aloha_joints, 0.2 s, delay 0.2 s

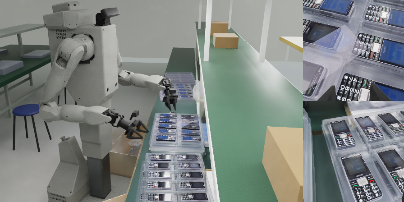R joints 30 -4 -3 125 -3 -26 1, 448 -251 171, 93 -1 -37, 0 -100 2, 89. L joints -8 38 -9 -111 12 30 46, 494 176 170, 42 -71 -57, -85 -52 1, 32. Camera 996 -1664 920, -31 89 -34, 94 34 0
[-0.138, 0.667, -0.153, -1.940, 0.204, 0.527, 0.803, 0.36, 0.532, -0.062, -0.045, 2.181, -0.054, -0.456, 0.011, 0.99]

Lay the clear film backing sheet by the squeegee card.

[0.143, 0.792, -0.366, -1.778, 0.139, 0.391, 1.126, 0.36, 0.532, -0.062, -0.045, 2.181, -0.054, -0.456, 0.011, 1.00]
